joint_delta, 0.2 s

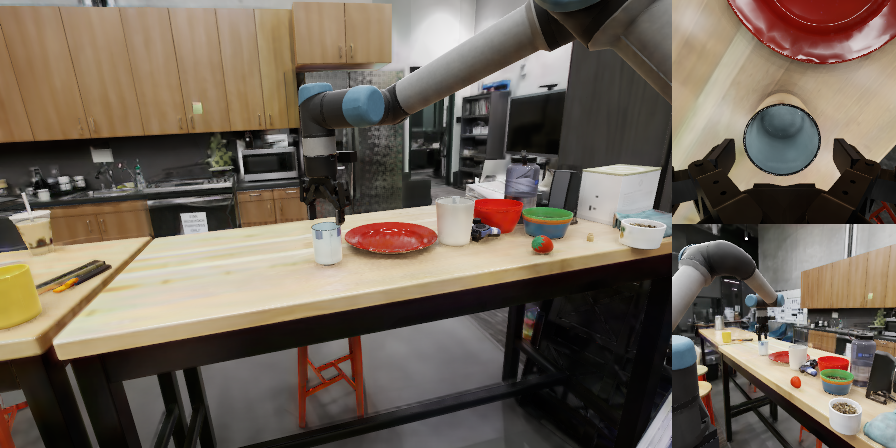R joints -160 -48 68 -109 -90 90, 658 384 112, -1 -1 -100, -94 -34 1, 85. Camera -30 708 327, 85 -44 -29, -47 -88 -6

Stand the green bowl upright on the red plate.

R500492485519500501496
